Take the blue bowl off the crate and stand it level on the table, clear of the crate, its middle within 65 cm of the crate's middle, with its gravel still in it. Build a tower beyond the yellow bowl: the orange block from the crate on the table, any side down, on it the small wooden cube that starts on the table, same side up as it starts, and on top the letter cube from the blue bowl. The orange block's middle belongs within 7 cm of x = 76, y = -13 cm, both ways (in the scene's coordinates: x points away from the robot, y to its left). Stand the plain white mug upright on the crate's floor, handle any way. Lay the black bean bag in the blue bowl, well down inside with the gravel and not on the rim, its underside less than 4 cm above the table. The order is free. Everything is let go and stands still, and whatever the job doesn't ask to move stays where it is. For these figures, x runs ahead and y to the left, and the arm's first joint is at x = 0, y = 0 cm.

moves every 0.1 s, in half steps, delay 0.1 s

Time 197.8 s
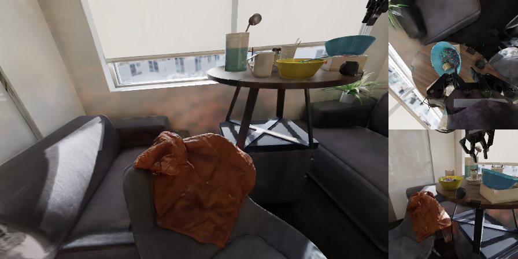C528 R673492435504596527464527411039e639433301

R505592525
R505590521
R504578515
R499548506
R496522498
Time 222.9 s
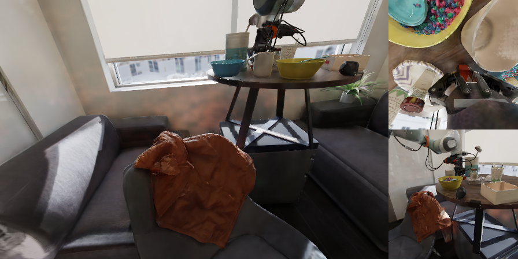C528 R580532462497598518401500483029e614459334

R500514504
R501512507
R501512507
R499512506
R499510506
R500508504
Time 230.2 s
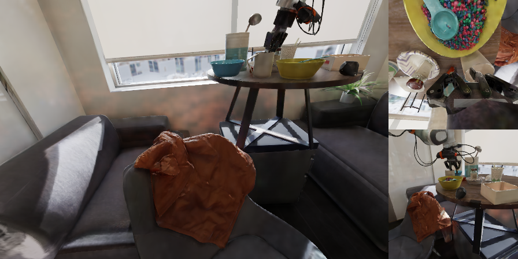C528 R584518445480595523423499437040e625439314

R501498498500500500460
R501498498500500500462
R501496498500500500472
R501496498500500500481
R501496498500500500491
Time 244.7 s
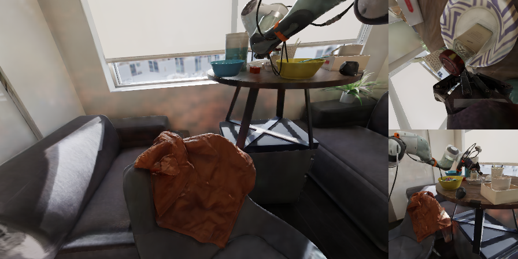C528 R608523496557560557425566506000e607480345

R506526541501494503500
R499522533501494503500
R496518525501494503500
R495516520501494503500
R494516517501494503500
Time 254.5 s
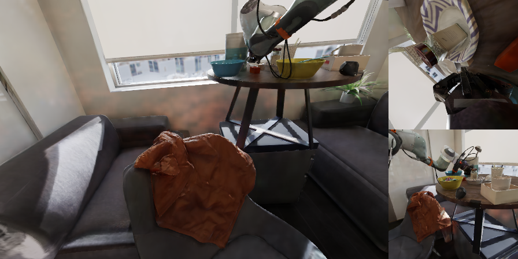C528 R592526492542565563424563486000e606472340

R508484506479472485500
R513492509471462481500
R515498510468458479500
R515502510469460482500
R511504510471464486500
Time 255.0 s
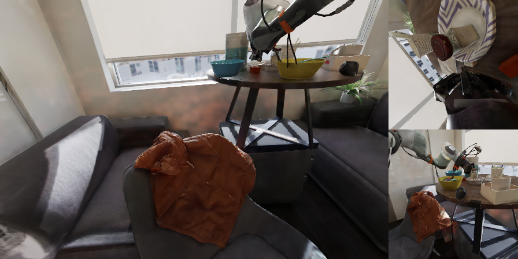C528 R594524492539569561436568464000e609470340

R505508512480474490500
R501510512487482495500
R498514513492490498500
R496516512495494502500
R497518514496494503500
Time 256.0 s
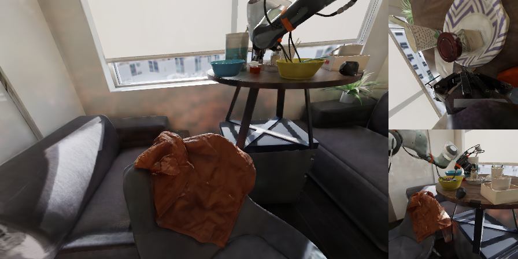C528 R595527491537573558446568449000e611470341

R498512517
R498510517
R498510517
R500508518
R498506517
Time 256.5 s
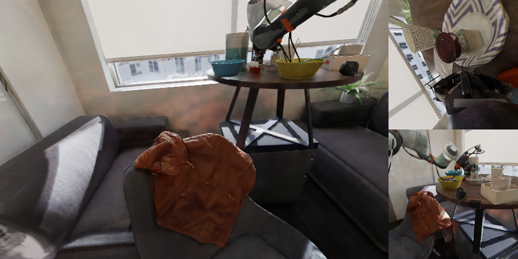C528 R595528491536573557446567449000e612470341

R499506515
R496506512
R496506507
R496506503
R498506499
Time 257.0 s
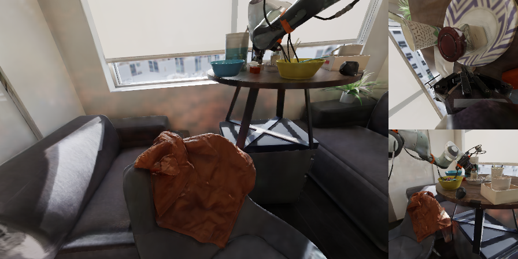C528 R595528493535573559446567449000e612472342

R499506497
R500506496
R500506496
R500506496
R500506496
R500506496
R500506496
R500506496
R498506495
R496508494
R492508494
R488508492
R485508490
R480508490
R479508487
R479508487
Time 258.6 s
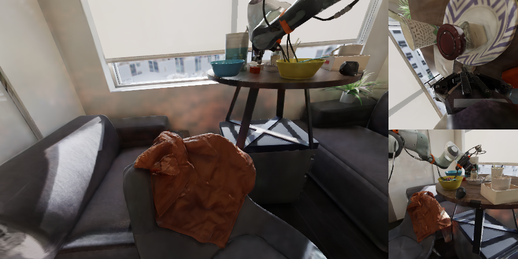C528 R594528493535573559446567449000e612473343

R486508488
R489508490
R494508490
R494508490
R494508490
R494508490
R494508490
R494508490
R494508490
R494508490
R494508490
R494508490
R494508490
R490508488
R484508487498502504500
R477508484498502508500
R471508481496502512500
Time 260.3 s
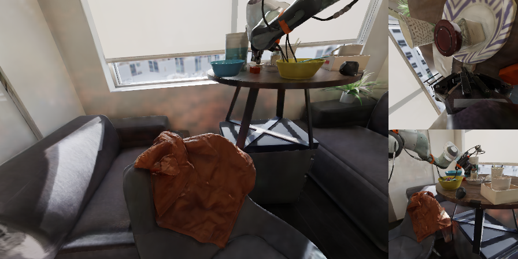C528 R592528493534573559446567448000e611473342

R464508478495502518500
R460508473495502522500
R456508471494502526500
R460508469495502529500
R463508466494502530500
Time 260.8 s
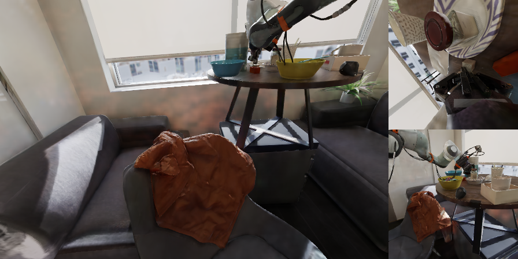C528 R587528493526576559440561448000e611472342

R464508464494502530500
R465508462492502529500
R466508461493502528500
R471508461492500525500
R472508461492500521500
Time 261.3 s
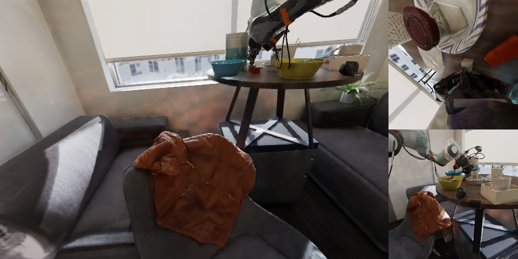C528 R582528491513581558430549448000e614470342

R479508462493500514500
R482508464492500507500
R486508466494500504500
R489508468495500502500
R492492467493500501500
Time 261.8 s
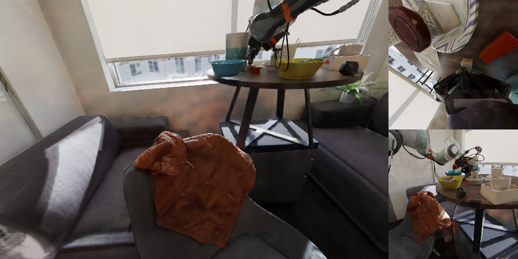C528 R579528490507582557427543447000e615468341

R494478468493500501500
R497466462488502510500
R503454459485502517500
R511444452476504530500
R519434449471504539500
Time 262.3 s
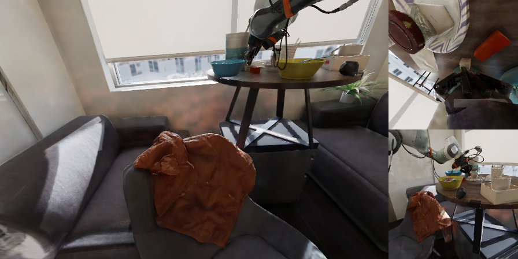C528 R577527488501585553423534447000e617467341

R522432448473504540500
R521434450477504538500
R512444454481502529500
R504456457485500521500
R498464463490498511500
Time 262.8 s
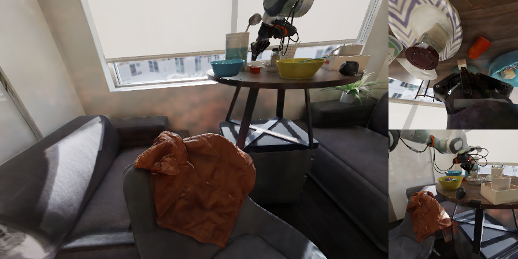C528 R581522483480589540415504447000e625464340

R497468470494498504500
R498470472
R500470473
R504470475
R505470476
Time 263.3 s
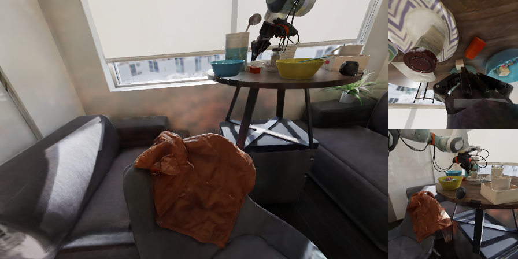C528 R580521481475589537415498447000e626463340

R506472479
R506478483
R506490487
R504500496
R504506500
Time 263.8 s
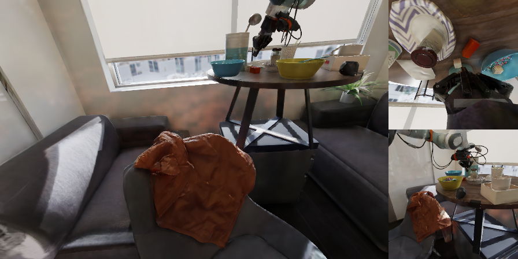C528 R580517478476590536416499447000e627460338

R502508505
R501504507
R500500509
R498498508
R498498508
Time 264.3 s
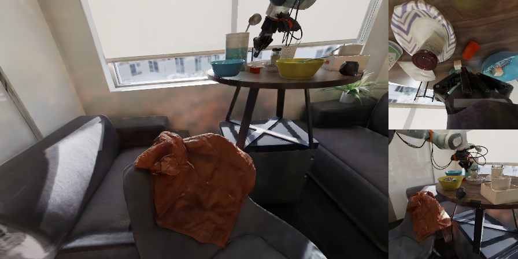C528 R581518477477590536416499446000e627460338

R498498508
R498498508
R498498508
R498500508
R499500506
R499500506
R497500505
R497502505500500500540
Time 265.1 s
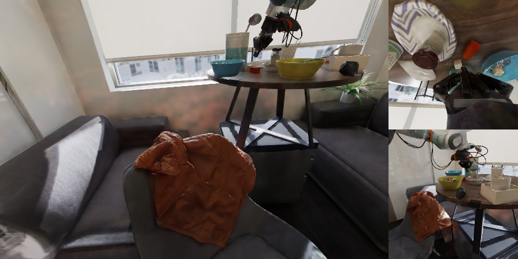C528 R581517478477590536416500446000e627460338

R497504505500500500540
R497518514502498501540
R497532523502498501534
R495546531504496502525
R493556537504496502516
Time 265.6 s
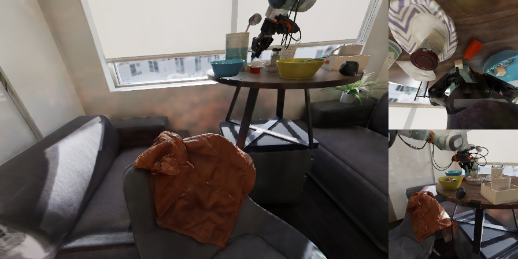C528 R581520480476590537416500446034e627462339

R486560536502496501507
R483558534
R481546529
R481536524
R485518517
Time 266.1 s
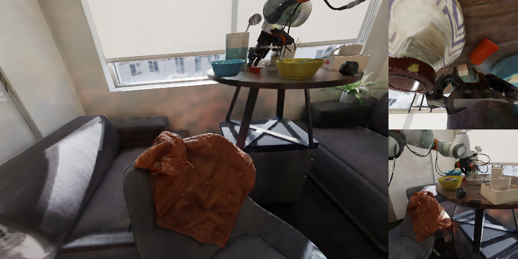C528 R580531485475590536416498446046e626470344

R490506511
R494496508
R496494504
R496494503
R496498500
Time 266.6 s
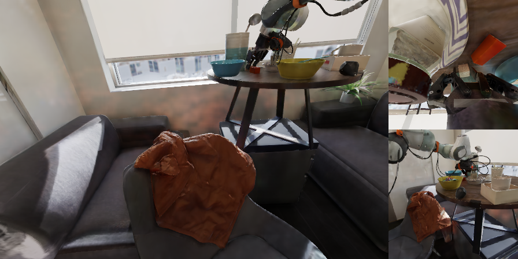C528 R579533487474589537416498446046e625473346

hold
hold
hold
R505502498
R505500498
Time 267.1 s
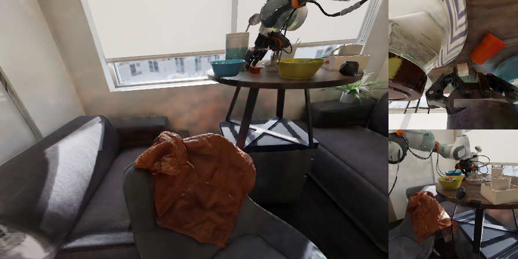C528 R578533487475589537417500445046e624473346

hold
hold
hold
hold
hold
R499498497500500500460
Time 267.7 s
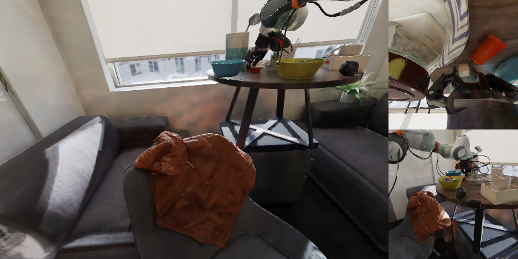C528 R578533487475589537417500445046e624474346

R499498497500500500460
R499496497500500500460
R500496496500500500466
R502496496500500500469
R502496496500500500469
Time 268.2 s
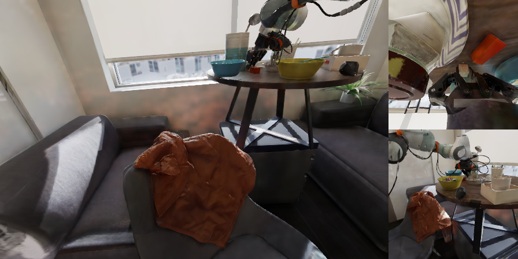C528 R578533487475589537417500445030e624473346

R504480493500500500469
R505464489
R505444476500516500490
R507428463499532502490
R506432434497548501490
R504444408498558499490
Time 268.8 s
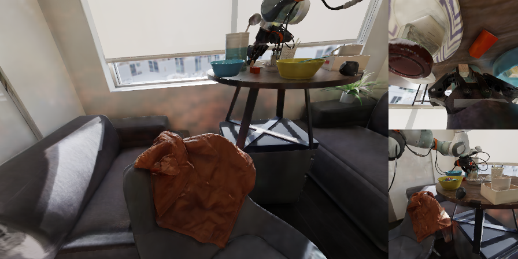C528 R578525486477589540413500451030e623469343

R507468398499558497490
R509488393499554497490
R514504406498544499490
R517512421500534500490
R517512444500522500490
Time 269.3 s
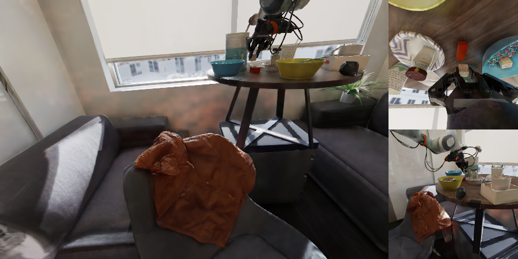C528 R577518473491590543402500481030e620454332

R514510462503512499490
R508508475503506499490
R504506484
R500506487
R497504487
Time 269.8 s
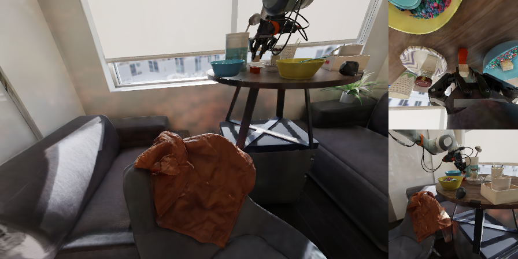C528 R579520469494590543401500487030e620450327

R497504487
R496502489
R499500493
hold
hold
